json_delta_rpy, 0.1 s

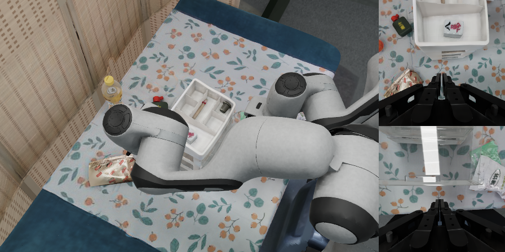R 281 -17 192, 2 -1 -100, -10 -99 1, 2. L 560 157 264, -6 -31 -95, -98 20 0, 5. Camera 264 610 1327, 20 -46 -87, -92 -39 0

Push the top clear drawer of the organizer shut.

{"right": {"position": {"x": 5.1, "y": 0.3, "z": -0.2}, "rotation": {"roll": -0.3, "pitch": -0.4, "yaw": 0.0}, "grip": 0.00}, "left": {"position": {"x": 2.2, "y": 2.8, "z": -8.0}, "rotation": {"roll": -1.8, "pitch": 0.3, "yaw": 0.1}, "grip": 0.01}}
